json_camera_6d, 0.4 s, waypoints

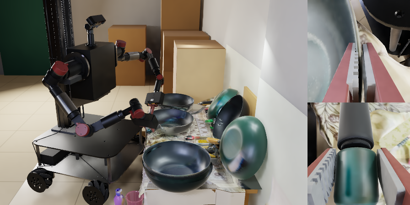R -21 162 1817, 27 55 79, 90 14 -41, 31. L -18 77 2207, -22 91 -35, -76 7 65, 3. Camera 909, 0 -94 -34
{"right": {"position": [-0.021, 0.162, 1.817], "rotation": [0.340, -0.821, 0.458, 0.899, 0.142, -0.413], "gripper": 0.031}, "left": {"position": [-0.018, 0.077, 2.207], "rotation": [-0.610, -0.411, -0.677, -0.761, 0.066, 0.645], "gripper": 0.003}}

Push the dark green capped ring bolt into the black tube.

{"right": {"position": [-0.019, 0.159, 1.824], "rotation": [0.342, -0.818, 0.463, 0.899, 0.142, -0.414], "gripper": 0.000}, "left": {"position": [-0.016, 0.075, 2.207], "rotation": [-0.605, -0.413, -0.681, -0.766, 0.069, 0.639], "gripper": 0.000}}
